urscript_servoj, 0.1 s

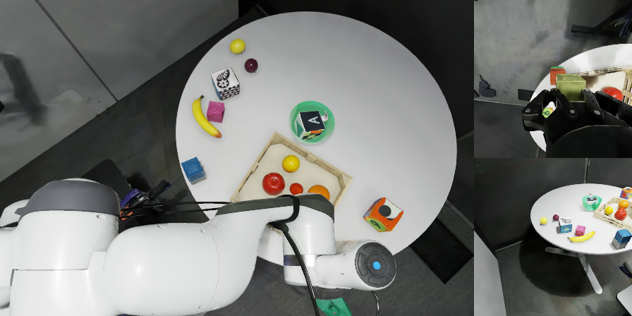R joints -37 27 -2 -106 0 133 -45, 500 -403 185, 0 -1 -100, -13 99 -1, 45. Camera 340 -255 1063, 18 24 -95, 78 -63 -1
servoj([-0.6505, 0.4673, -0.0278, -1.8537, -0.0018, 2.3247, -0.7876])
rq_move(125)

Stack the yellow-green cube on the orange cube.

servoj([-0.6759, 0.5183, -0.0208, -1.7890, 0.0217, 2.3082, -0.8294])
rq_move(242)
